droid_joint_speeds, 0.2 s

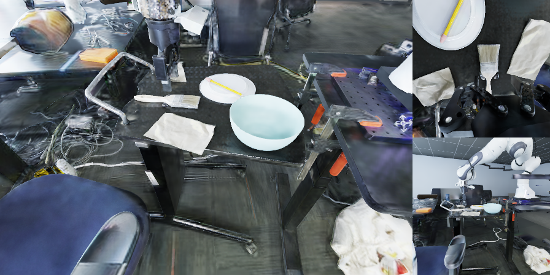R joints -129 -67 121 -107 75 123 -47, 601 -33 71, -1 2 -100, -2 100 2, 78. Camera 429 465 360, 10 -71 -70, -99 -14 0

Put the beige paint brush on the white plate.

[-0.05, -0.11, 0.11, 0.04, 0.13, 0.08, -0.05, 0.12]
